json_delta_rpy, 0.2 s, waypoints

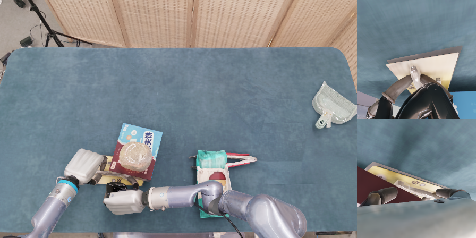R 311 181 37, 55 33 -77, -51 86 0, 61, tips -8 83 130, -21 135 144, -23 82 89, -39 73 79, -55 74 71. L 357 250 10, -12 -46 -88, 97 -25 0, 10, tips 20 93 110, 44 108 135, 34 79 81, 48 76 68, 58 78 49. Camera 213 0 831, 38 -1 -92, 0 -100 1

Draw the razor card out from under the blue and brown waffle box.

{"right": {"rotation": {"roll": 0.1, "pitch": 0.0, "yaw": 0.0}, "grip": 0.61}, "left": {"position": {"x": -2.8, "y": 0.8, "z": 1.0}, "rotation": {"roll": 0.0, "pitch": -0.4, "yaw": -0.5}, "grip": 0.00, "thumb": {"thumb_x": 0.1, "thumb_y": -0.1, "thumb_z": 0.4}, "index": {"index_x": 0.1, "index_y": 0.9, "index_z": 0.4}}}
